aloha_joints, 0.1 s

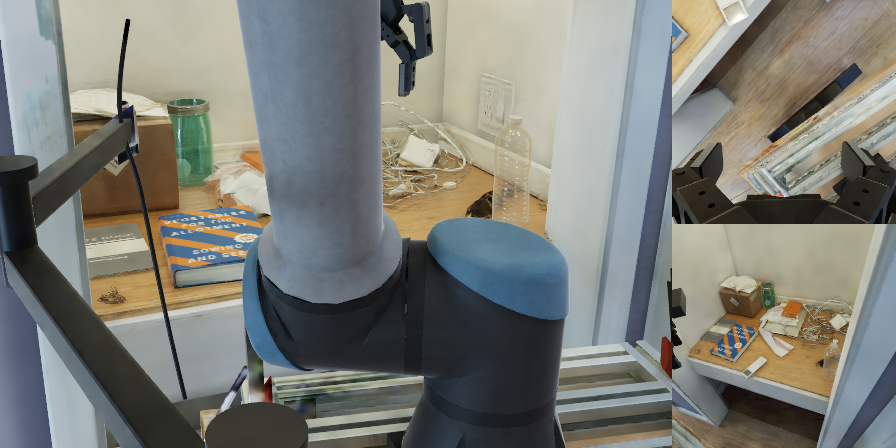R joints -204 -116 117 -90 -90 18, 329 3 324, -1 1 -100, -67 -75 0, 85. Camera -536 307 501, 89 -28 -36, -29 -96 0
[-3.556, -2.027, 2.035, -1.563, -1.566, 0.315, 1.00]

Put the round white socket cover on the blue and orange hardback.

[-3.565, -1.999, 2.022, -1.580, -1.567, 0.321, 1.00]
